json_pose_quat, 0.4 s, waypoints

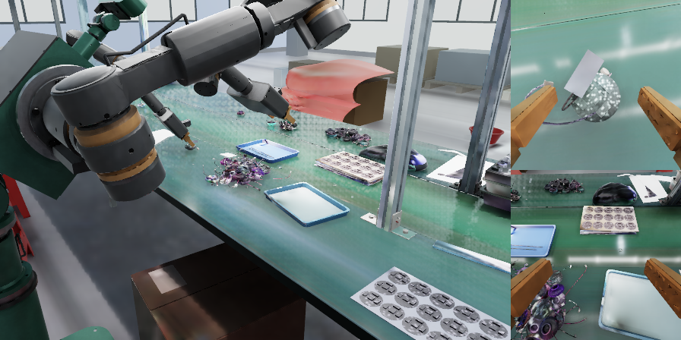R 537 -148 219, 79 0 -61, 0 -100 0, 71. L 520 333 35, 59 -11 -80, -19 -98 0, 59. Camera -172 -891 479, 59 71 -38, 77 -64 0
{"right": {"position": [0.537, -0.148, 0.219], "rotation": [0.001, 0.897, 0.003, 0.441], "gripper": 0.071}, "left": {"position": [0.520, 0.333, 0.035], "rotation": [0.031, 0.945, -0.088, 0.313], "gripper": 0.059}}

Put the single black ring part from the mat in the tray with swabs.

{"right": {"position": [0.536, -0.146, 0.216], "rotation": [0.002, 0.897, 0.004, 0.442], "gripper": 0.072}, "left": {"position": [0.523, 0.332, 0.020], "rotation": [0.029, 0.946, -0.089, 0.310], "gripper": 0.026}}
